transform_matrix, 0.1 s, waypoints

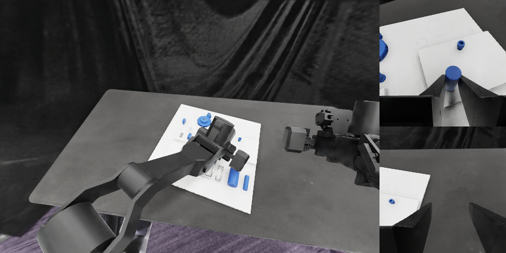R 438 -277 172, 75 -5 -65, -6 -100 0, 46. L 468 -64 50, 62 -42 -66, -56 -83 0, 13. Camera 131 31 555, 63 7 -77, 10 -99 -1
right matrix: 0.653 -0.058 0.755 0.438 -0.035 -0.998 -0.046 -0.277 0.756 0.004 -0.654 0.172; gripper: 0.046
left matrix: 0.549 -0.562 0.619 0.468 -0.372 -0.827 -0.421 -0.064 0.749 0.001 -0.663 0.050; gripper: 0.013

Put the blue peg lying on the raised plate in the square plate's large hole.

right matrix: 0.654 -0.058 0.754 0.438 -0.035 -0.998 -0.046 -0.277 0.755 0.004 -0.655 0.172; gripper: 0.047
left matrix: 0.546 -0.559 0.625 0.468 -0.371 -0.829 -0.418 -0.064 0.751 -0.004 -0.660 0.065; gripper: 0.000
